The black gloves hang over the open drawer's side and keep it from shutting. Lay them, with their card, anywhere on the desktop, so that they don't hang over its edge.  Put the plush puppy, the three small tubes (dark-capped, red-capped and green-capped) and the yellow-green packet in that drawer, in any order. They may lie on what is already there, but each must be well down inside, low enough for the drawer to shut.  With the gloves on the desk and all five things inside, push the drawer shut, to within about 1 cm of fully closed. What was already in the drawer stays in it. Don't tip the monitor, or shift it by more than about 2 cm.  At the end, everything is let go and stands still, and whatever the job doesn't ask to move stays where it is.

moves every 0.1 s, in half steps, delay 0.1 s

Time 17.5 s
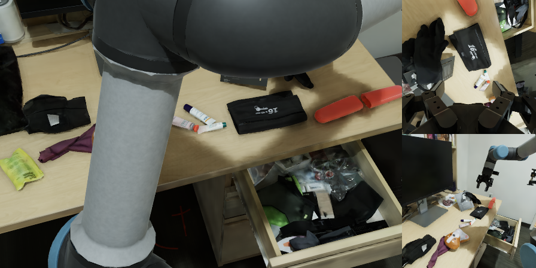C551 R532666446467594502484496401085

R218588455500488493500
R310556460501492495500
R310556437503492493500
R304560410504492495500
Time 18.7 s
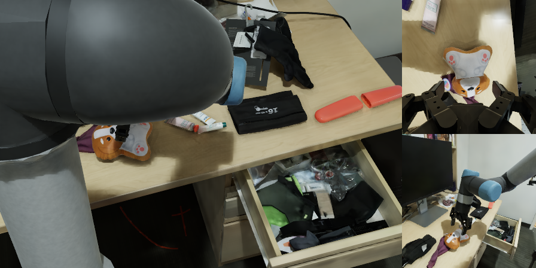C551 R452692416474597501495500400085

R497498502
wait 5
R498512501499498494500
R496522500499498487500
R495530499499496482500
R496528498500498484500
R496528498498496485500
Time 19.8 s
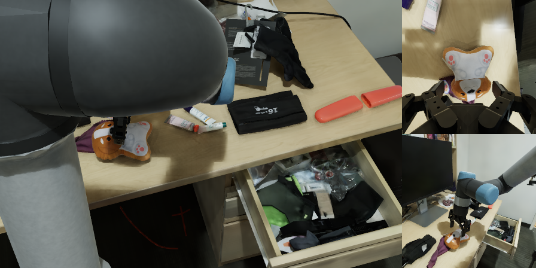C551 R452696416482598501497500400085

R499526498499498487500
R499524498498498489500
R502520499500500493500
R501520497499500494500
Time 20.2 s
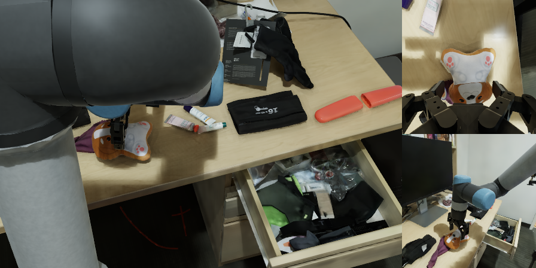C551 R451700416489599500498500400085

R502518499499500494500
R501518497
R502516499500500496500
R501514497500500496500
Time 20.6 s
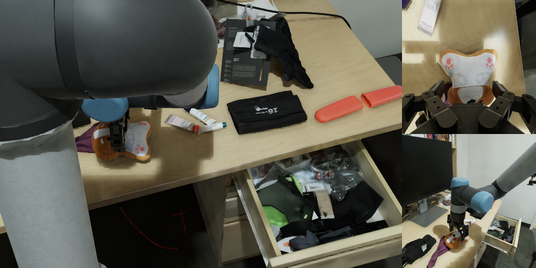C551 R451702416492600500498500400085

R501514497
R501514497498500497500
R501514497500500496500
R501512497
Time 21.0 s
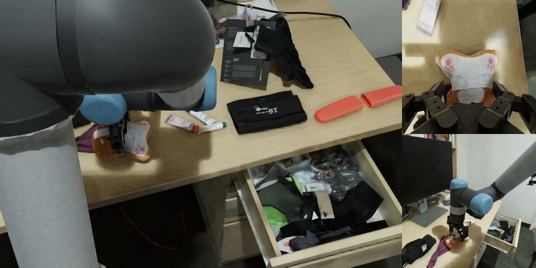C551 R451704416495600500498500400085

R501510497498500497500
R502510496
R502510496498500497500
R501510497
